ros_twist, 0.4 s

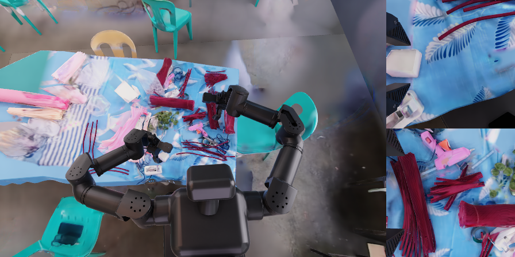R 569 -116 140, 20 20 -96, 97 -16 17, 108. L 319 219 52, -8 -15 -98, -88 48 0, 62. Camera -11 46 1232, 39 -2 -92, -7 -100 -1

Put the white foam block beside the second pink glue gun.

right_twist: {linear: {x: 0.000, y: 0.000, z: 0.000}, angular: {x: 0.00, y: 0.00, z: 0.00}}
right_gripper: {position: 0.108}
left_twist: {linear: {x: 0.012, y: 0.078, z: 0.140}, angular: {x: 0.01, y: -0.01, z: -0.02}}
left_gripper: {position: 0.108}
